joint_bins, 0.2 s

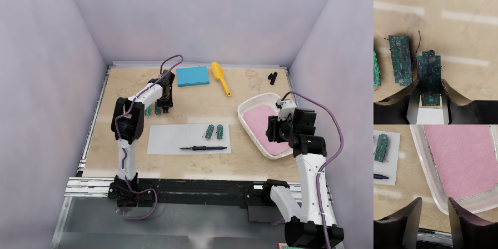R joints -6 49 54 -52 -12 -11, 229 -296 212, 68 13 -72, 19 -98 0, 39. L joints -18 122 94 -41 -12 -22, 446 189 44, 38 9 -92, 13 -99 -5, 28. Camera -163 24 977, 47 4 -88, 5 -100 -2

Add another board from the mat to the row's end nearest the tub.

128 128 128 128 128 128 116 128 131 122 134 127 126 41
